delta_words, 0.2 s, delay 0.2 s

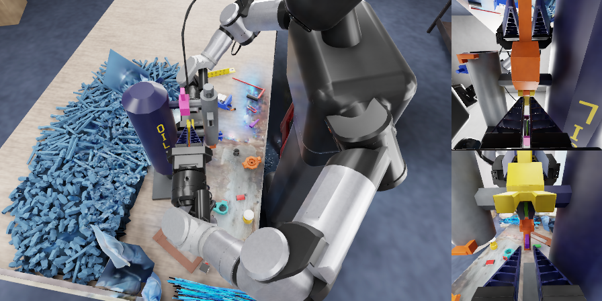R -104 711 438, 8 10 -99, -100 0 -8, 24. L -105 590 447, -8 3 100, -100 0 -8, 10. Camera 887, 0 85 53, 100 0 0

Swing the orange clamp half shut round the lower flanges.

R near 1 close 15 L right 0 tipaway 0 close 10
